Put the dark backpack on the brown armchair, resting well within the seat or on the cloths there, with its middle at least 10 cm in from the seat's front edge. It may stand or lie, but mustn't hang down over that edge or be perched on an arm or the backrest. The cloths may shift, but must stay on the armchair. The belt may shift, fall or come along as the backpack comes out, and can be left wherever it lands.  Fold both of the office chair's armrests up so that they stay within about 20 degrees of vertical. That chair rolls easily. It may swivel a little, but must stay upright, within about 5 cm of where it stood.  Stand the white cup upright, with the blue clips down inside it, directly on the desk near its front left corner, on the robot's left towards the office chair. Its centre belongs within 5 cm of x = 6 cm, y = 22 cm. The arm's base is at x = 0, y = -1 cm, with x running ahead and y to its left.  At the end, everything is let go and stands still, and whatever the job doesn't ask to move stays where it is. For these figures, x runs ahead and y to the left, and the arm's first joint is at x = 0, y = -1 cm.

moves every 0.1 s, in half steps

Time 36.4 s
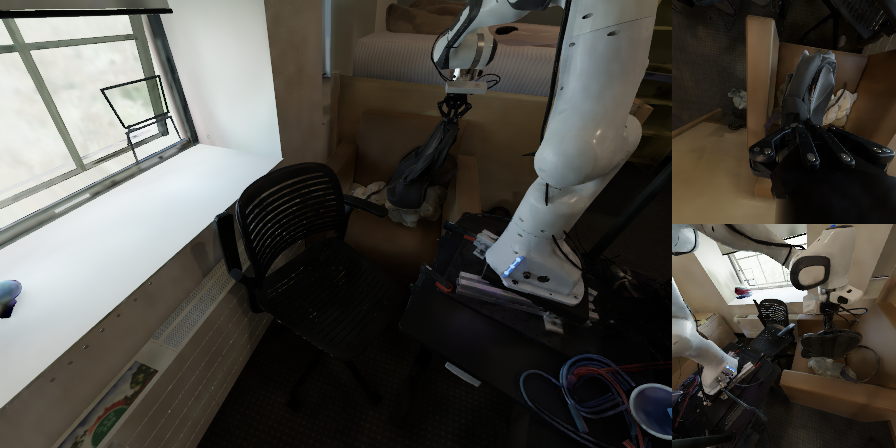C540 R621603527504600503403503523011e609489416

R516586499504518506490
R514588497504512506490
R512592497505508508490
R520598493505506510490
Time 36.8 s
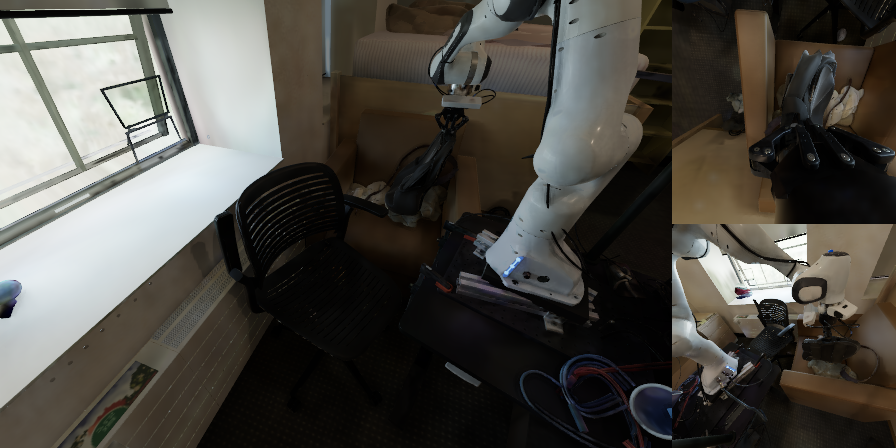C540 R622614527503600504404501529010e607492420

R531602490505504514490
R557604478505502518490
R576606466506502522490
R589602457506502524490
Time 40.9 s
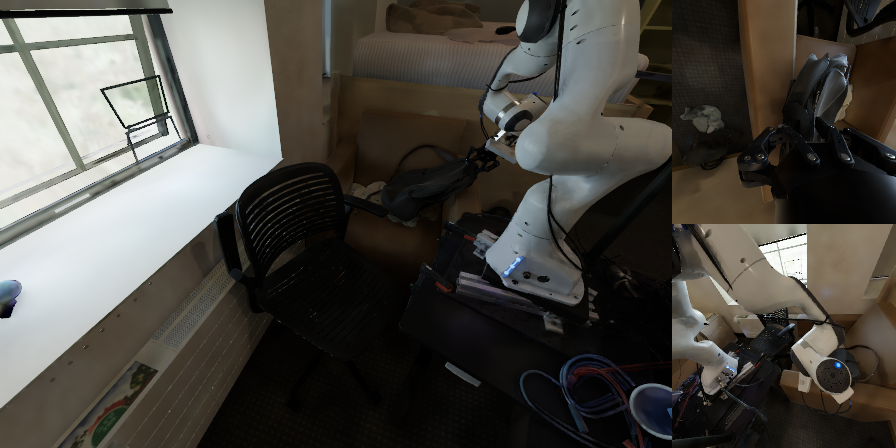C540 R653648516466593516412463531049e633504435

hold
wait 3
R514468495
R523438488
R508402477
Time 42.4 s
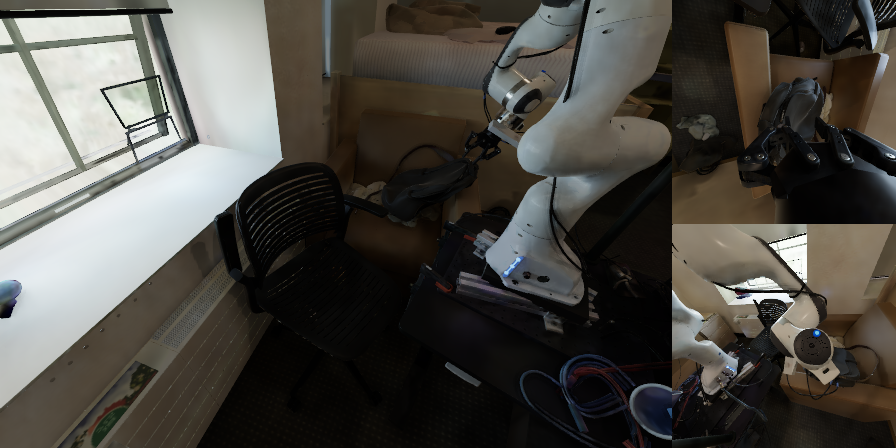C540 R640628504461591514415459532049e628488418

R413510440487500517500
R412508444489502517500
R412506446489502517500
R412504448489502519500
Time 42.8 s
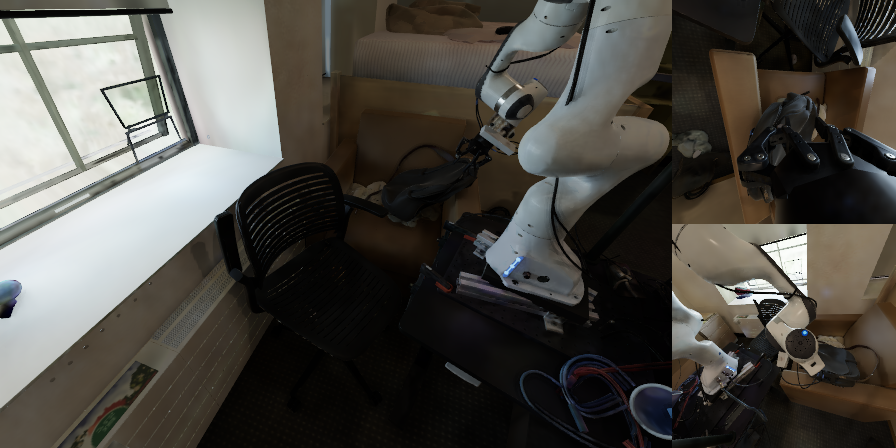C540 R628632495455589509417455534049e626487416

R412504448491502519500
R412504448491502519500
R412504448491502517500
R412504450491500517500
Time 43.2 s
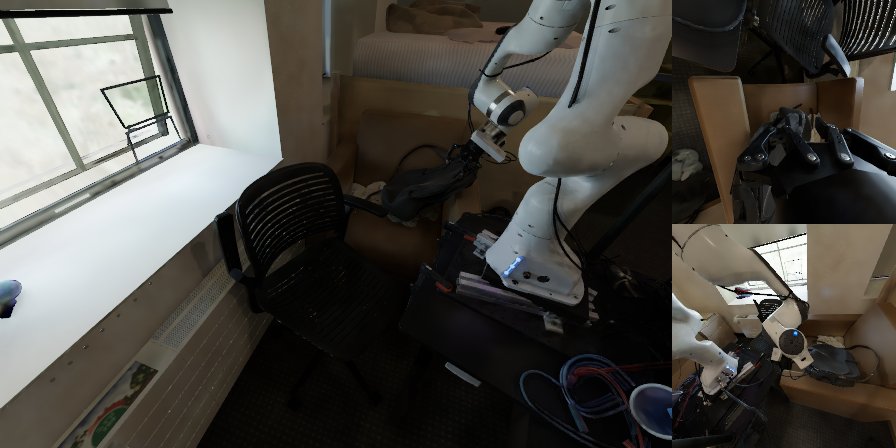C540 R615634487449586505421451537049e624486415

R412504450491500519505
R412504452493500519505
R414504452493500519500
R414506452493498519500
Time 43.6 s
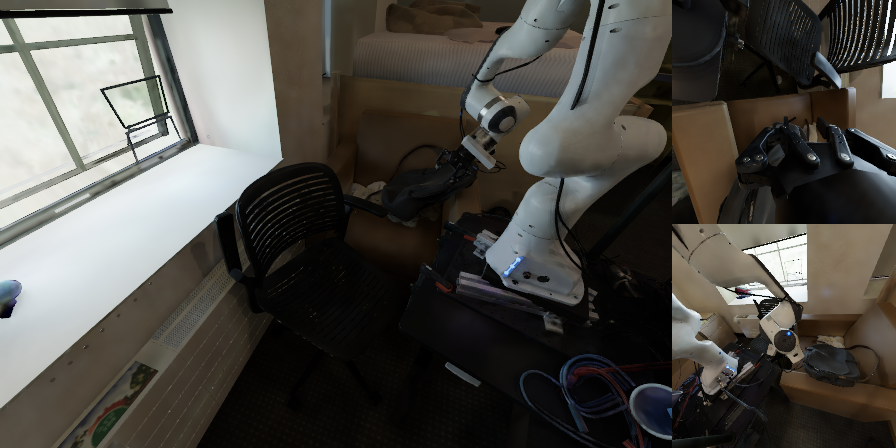C540 R603637478443582501426447541054e622486414

R412504452493498519500
R412506454495498518500
R412506454495498518500
R412508454495498518500
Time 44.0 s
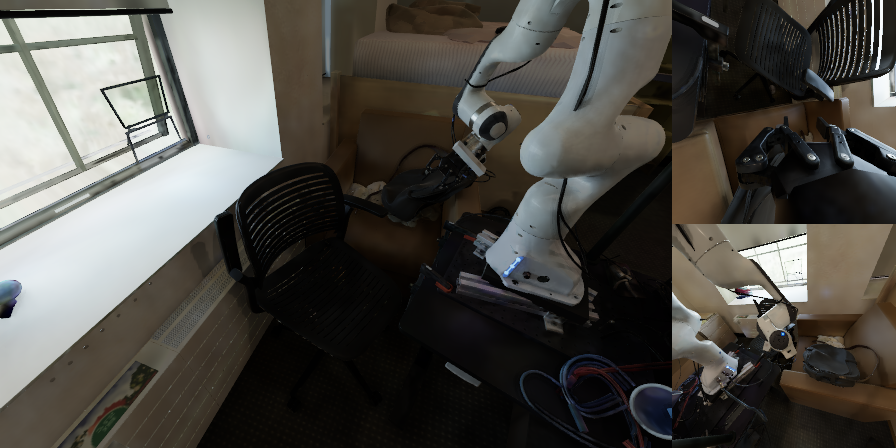C540 R592638471437578499429444543054e620486414

R412510454493498519500
R413512456493498519500
R411516456493498519500
R411518458493498519500
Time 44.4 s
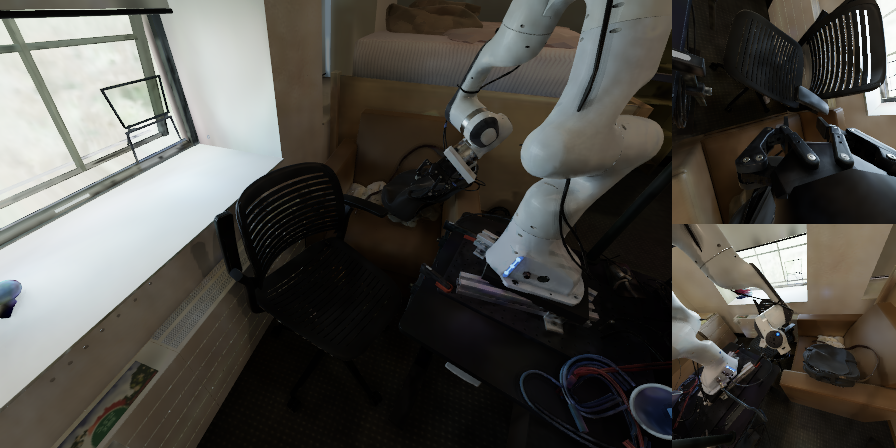C540 R578640462431572496434440546054e617487415

R411520458493498519500
R411520458493498519500
R415520462493498519500
R434514475495498516500
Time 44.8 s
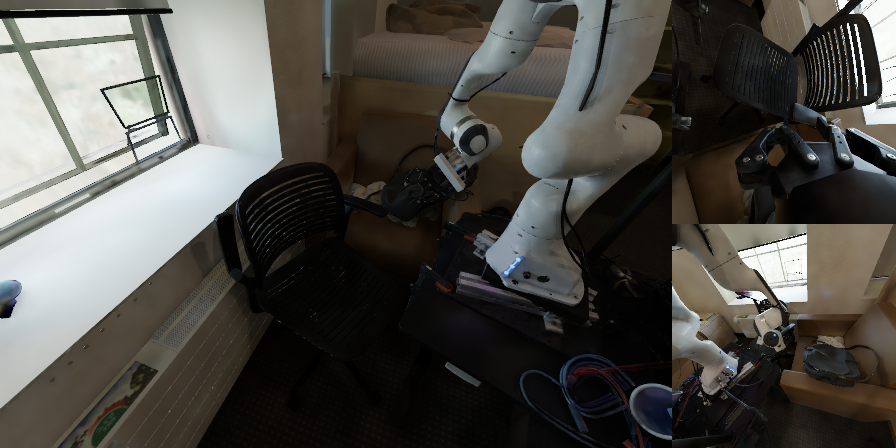C540 R567643454427568492438438549054e613489417

R442512480497498514500
R449510486497498514500
R451508489499498514500
R453508491499498512500
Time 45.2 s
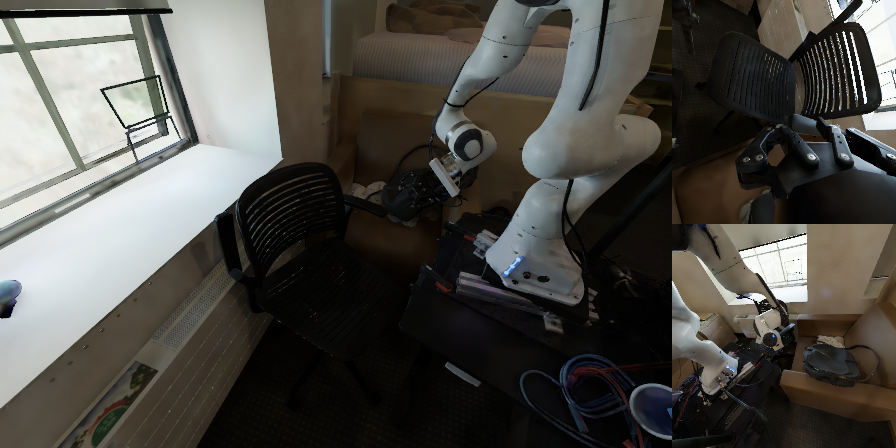C540 R561644450424564491440437550054e611490419

R457506493499500510500
R462504497499500510500
R464504499499500510500
R466504500499498510500
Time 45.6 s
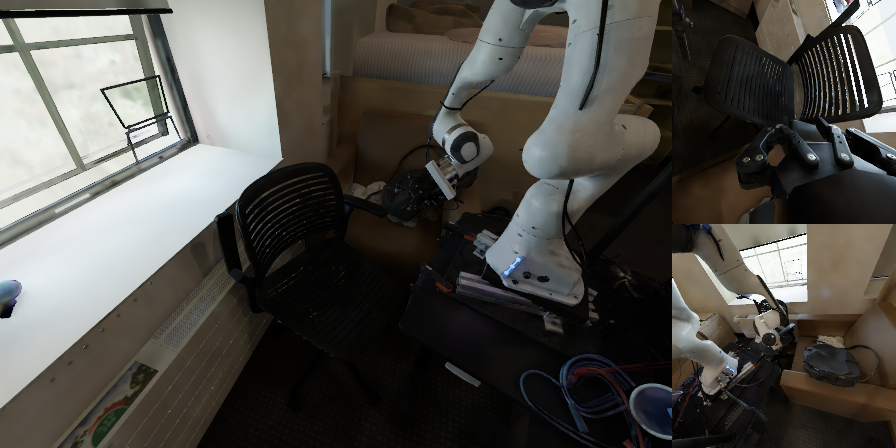C540 R558645448423563490442437551054e610491420

R466504500501498510500
R466504502501500510500
R470502506501500510500
R476502508501500508500
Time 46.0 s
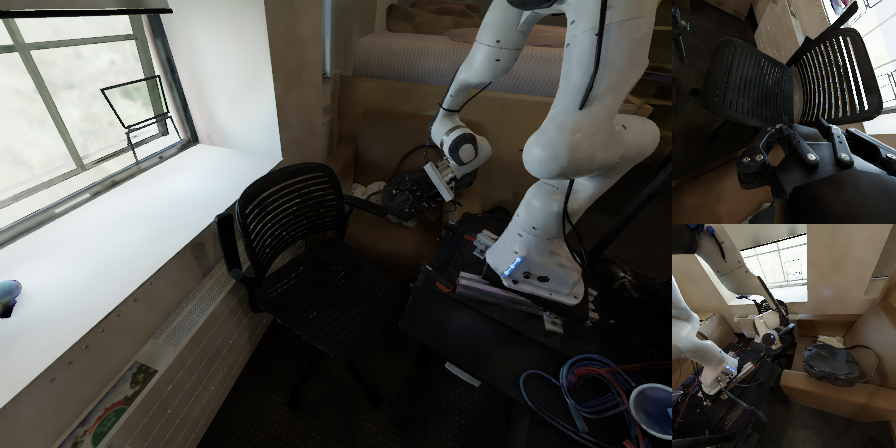C540 R556645446422562490442436551054e609492420

R481500509501498508500
R481500511503498508500
R481500513503498508500
R481500513501500508500
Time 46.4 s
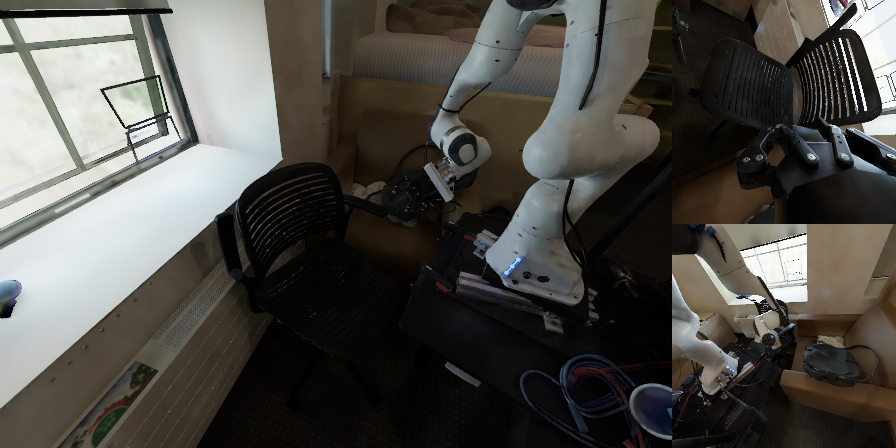C540 R555645446422561489443436551054e609492421

R485502513
R489502511
R494502506
R498500504
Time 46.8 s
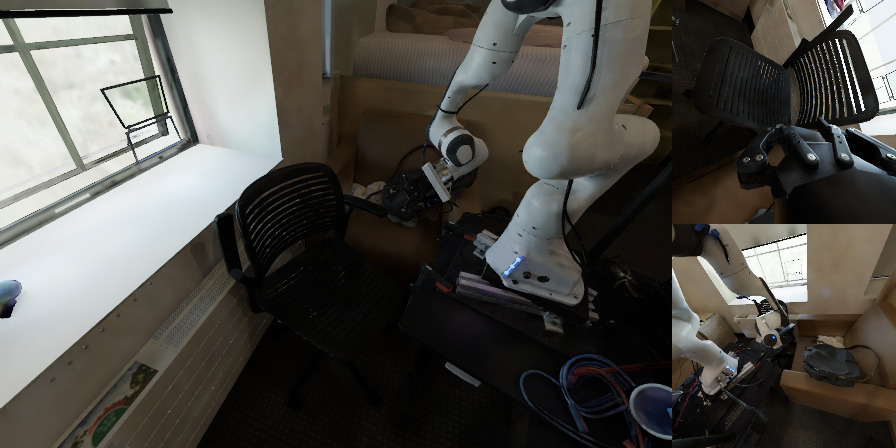C540 R553646448420559489444434551054e609493422

hold
hold
R502496500
R502496500
hold
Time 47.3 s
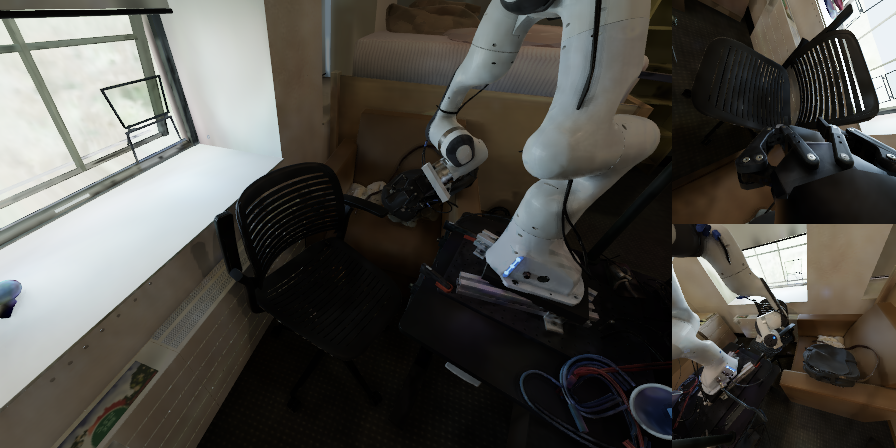C540 R553646448420559490445434551054e609494422

hold
hold
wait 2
R502524500508498505507
R502550504513496513507
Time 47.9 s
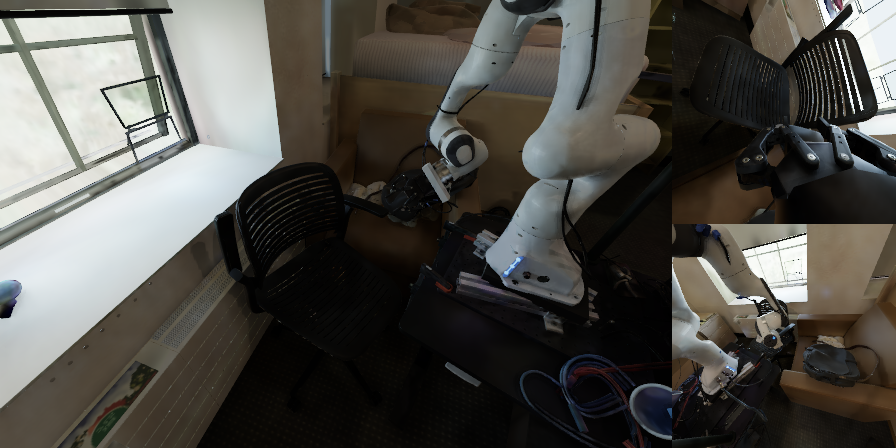C540 R553646448420559490445433550055e609494423

R502576506515496517508
R503600510515498519500
R484596531520498523500
R465586547526498526500
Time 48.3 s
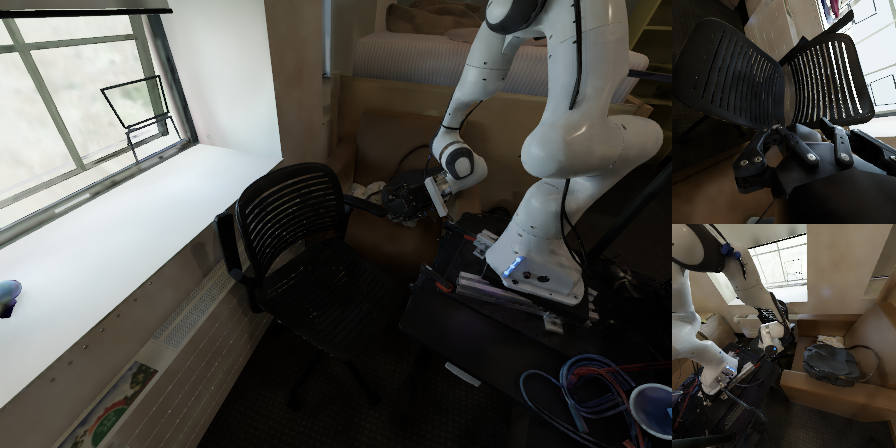C540 R552654449413550495453422542063e610504433

R448570562530498532500
R439560567533498534500
R438552565530498532494
R442548558528498530494
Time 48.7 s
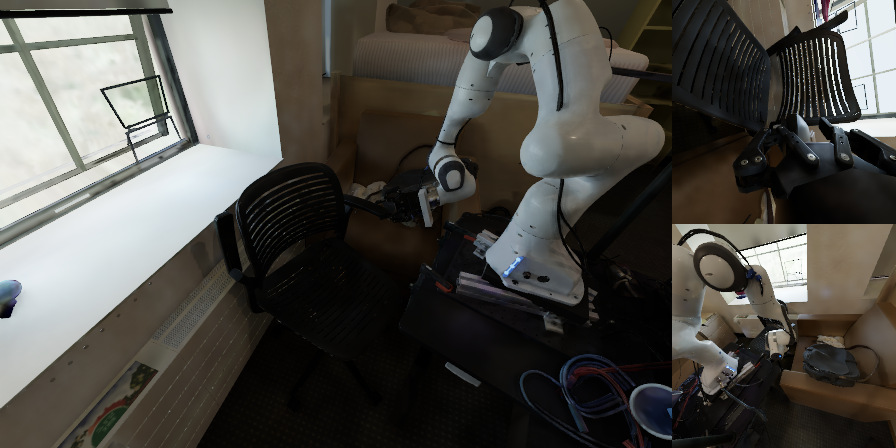C540 R543660458406535501467410528059e610518442

R457540543522498522493
R468532532515498515500
R483520517507498510495
R492512505
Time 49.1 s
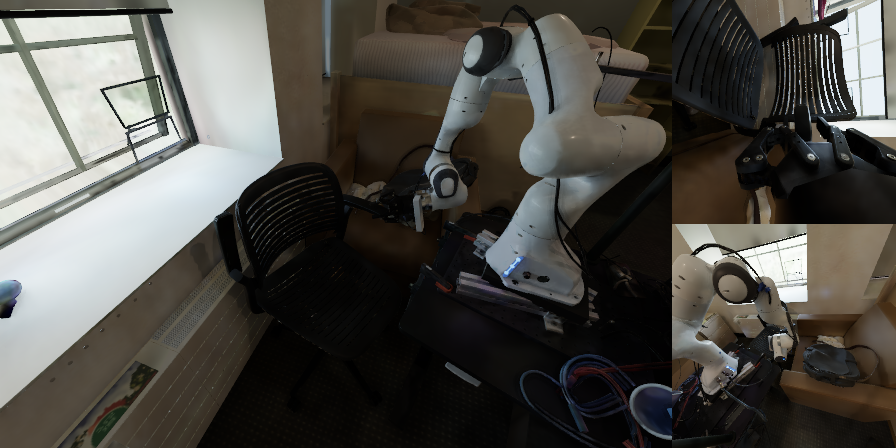C540 R539663463404527504474406520053e610526446

R500506496502498504474
R500502494502498504476
R498494494504498506464
R494484496505498508474
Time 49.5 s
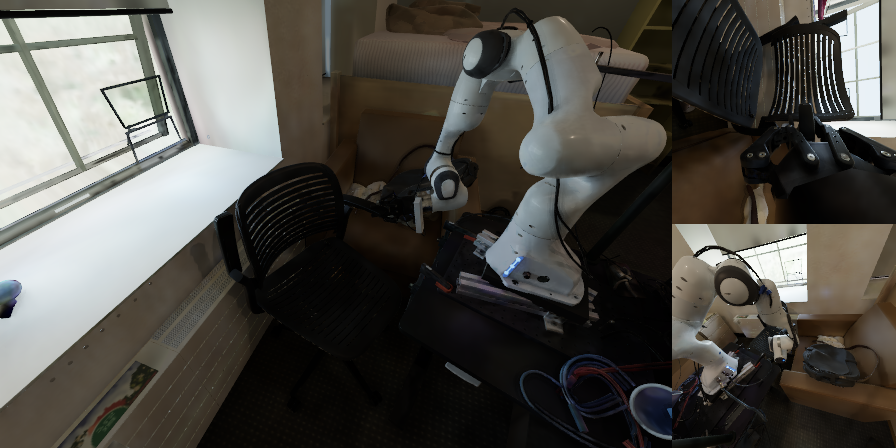C540 R540663463403525505476404517037e611528447

R492472499502498506475
R488460499500500504477
R484450505498508498479
R482440507495516490480
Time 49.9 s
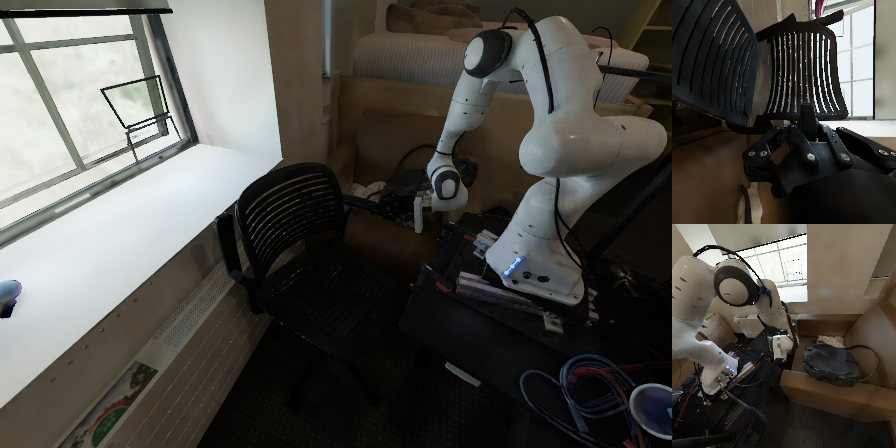C540 R539661464403522506479403515032e612528447

R481436511491524481482
R483438511486528471485
R485444509481526465488
R487448509479526465489
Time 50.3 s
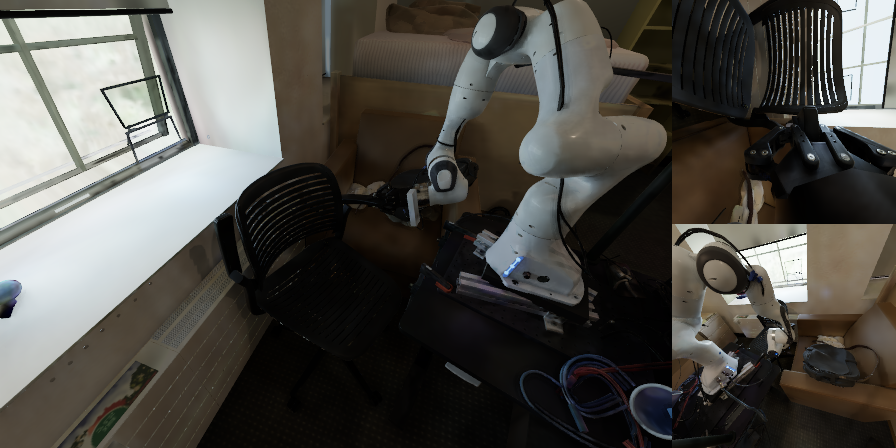C540 R536654467407532519472406520025e610516442

R490458505482518473475
R496468498485512483475
R498478494487506491475
R499482492490504495490
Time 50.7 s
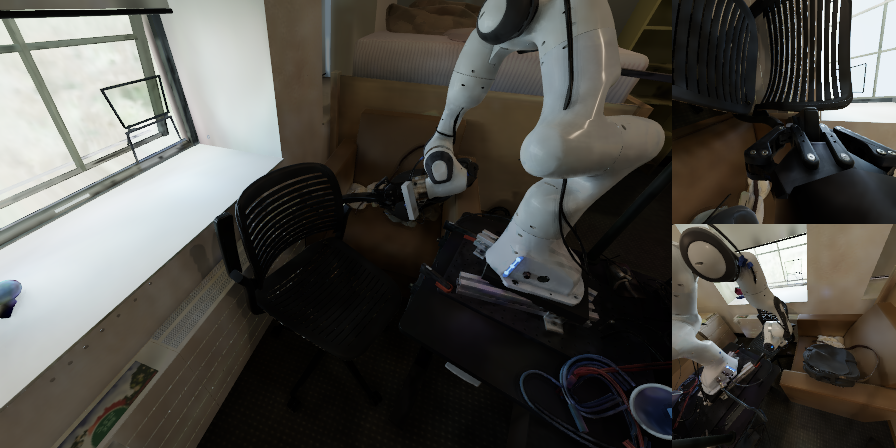C540 R535651468411539523466409525025e608509436

R500484494490502497490
R498484494492502497490
R498486494492502497490
R498486494492500497490
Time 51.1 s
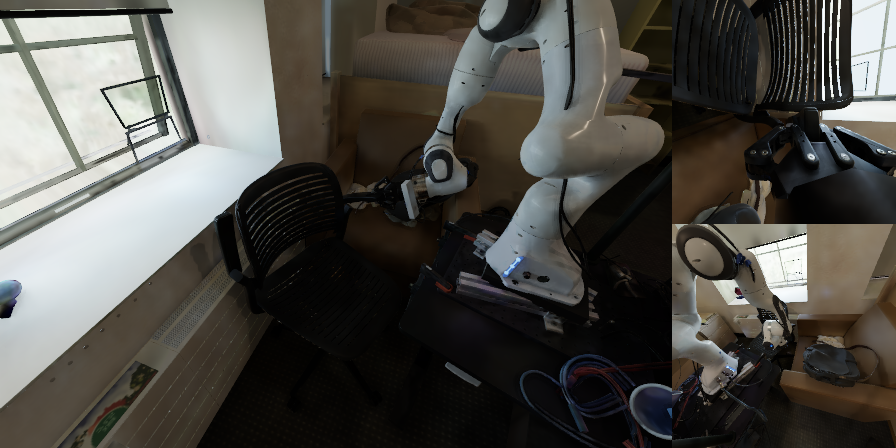C540 R535651468412541523465410527025e607507435

R498490494494500498490
R490482501491508489490
R487472509490516479490
R479466516488522469490
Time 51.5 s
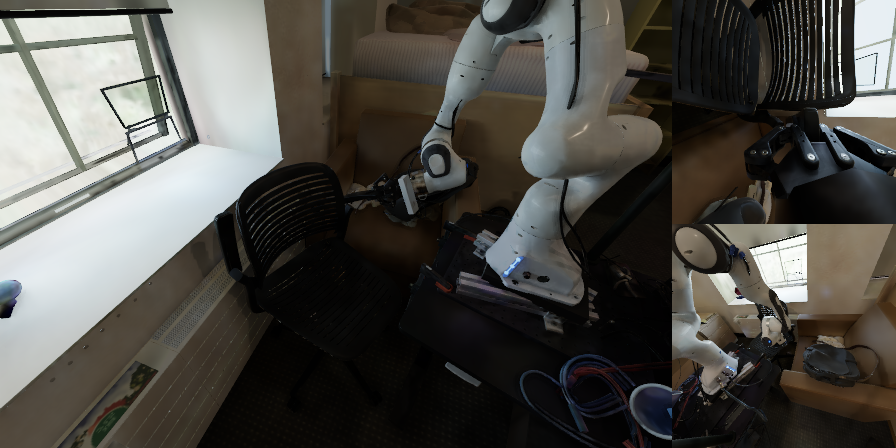C540 R535648469416548526461414534025e605503431

R474462522487522463490
R472462522485514465490
R468464522484506471490
R462466527482500475490
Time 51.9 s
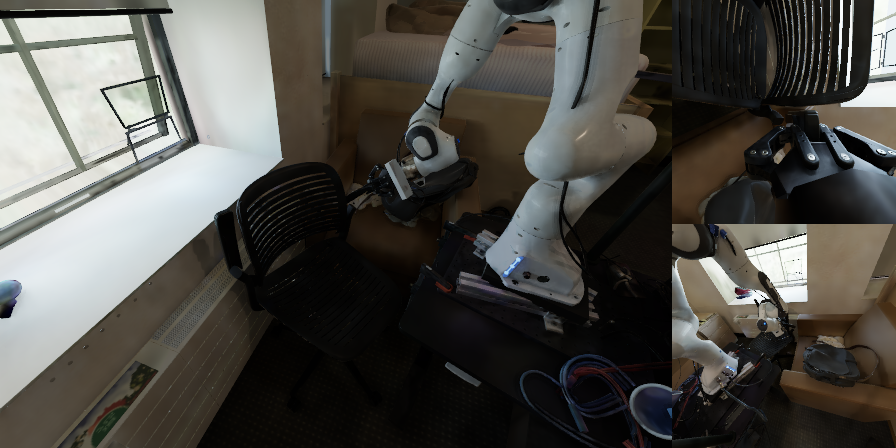C540 R533643471429565528451426547025e601495421

R454468529482496477490
R446468534482492479490
R442470536484492479490
R441470538484492479490
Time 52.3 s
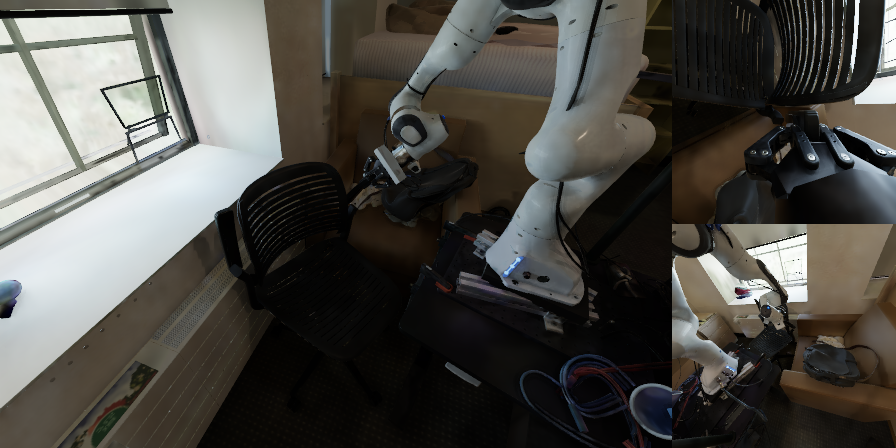C540 R530639475439576520443440556025e600494419

R437470541484492479490
R439474539486492479490
R442478532491492485490
R442480532489492489490
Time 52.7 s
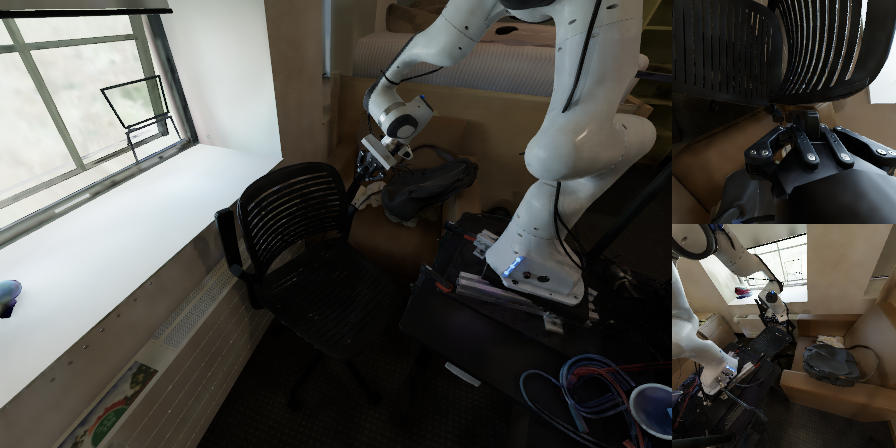C540 R527637478449585513436453561025e598494419

R446482526491494493490
R442482530487494487490
R440480534483494483490
R436480537476494478490
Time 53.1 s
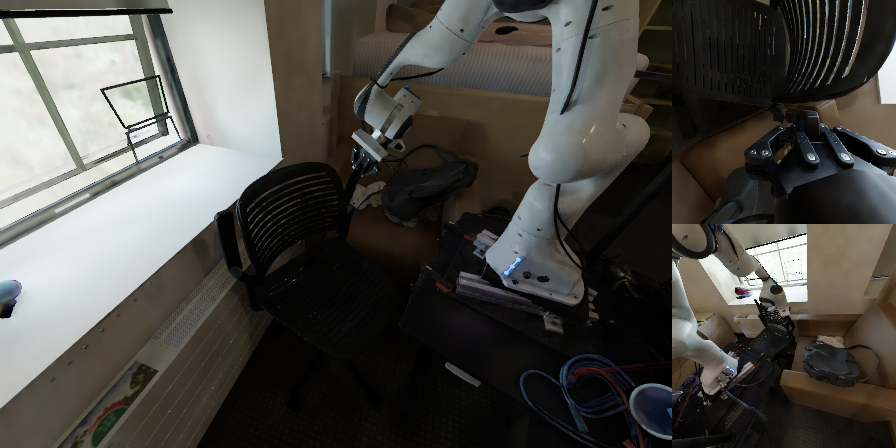C540 R522636482457590507433463564025e594495417

R439480539470496472490
R442484536470496472490
R444486534472494472490
R500500500500500500490
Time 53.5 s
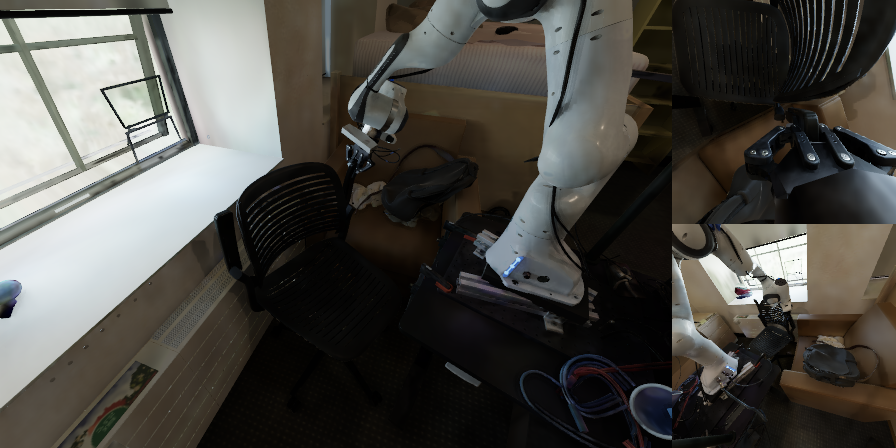C540 R519635484465594502432473569025e589496414

R500500500500500500490
R509502491
R507502491
R502502494500494502490
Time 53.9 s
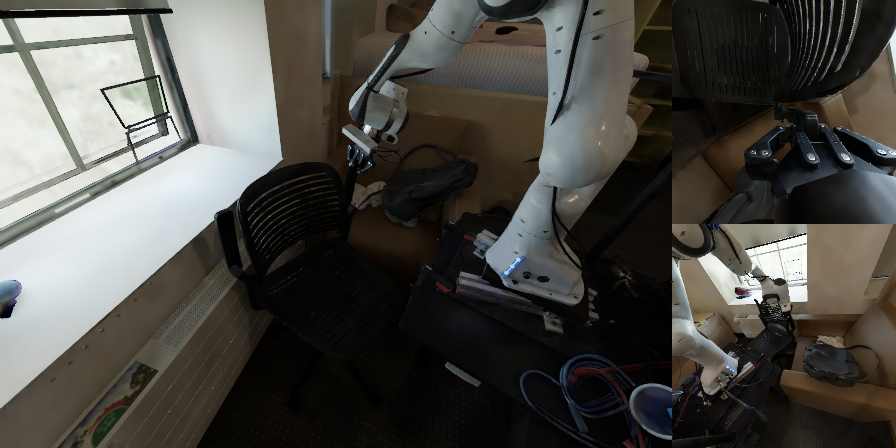C540 R521635484466594504435473571025e589495413

R496502494500492502490
R494502496500490502490
R492502497500490502490
R492502497500490502490
R492508497498486506490
R492516497499482508490
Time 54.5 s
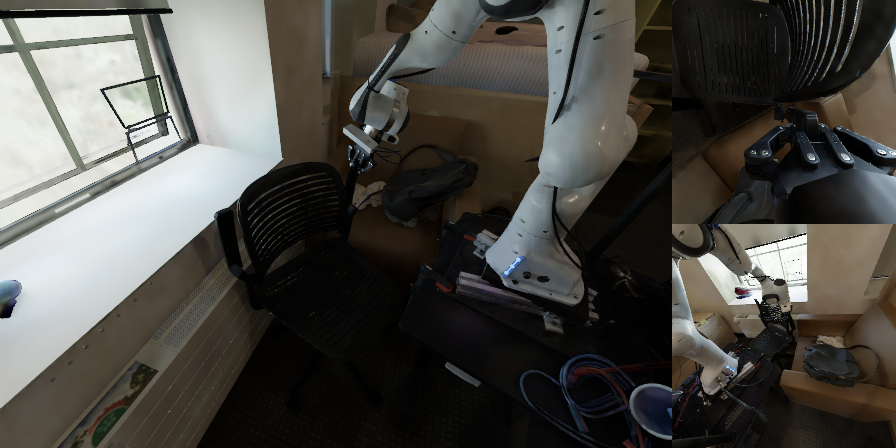C540 R521635484465594504435473571025e589495413

R490516501494484504490
R488514503492486501490
R484514507488490495490
R481514509485490491490
